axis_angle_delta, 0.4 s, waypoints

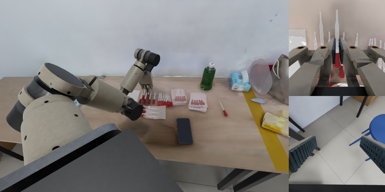R 553 -425 -36, 67 -1 -74, -2 -100 -1, 76. L 503 609 26, 10 9 -99, 69 -72 1, 6. Base. Head 52 52. Camera 148 45 684, 34 60 -72, 78 -61 -15

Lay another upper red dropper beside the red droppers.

right position: 0.0 0.0 0.0
left position: -0.1 -0.1 -0.2; rotation: -0.25 0.33 -0.91 0.3; gripper: 1.2
base: 0.0 0.0 0.0
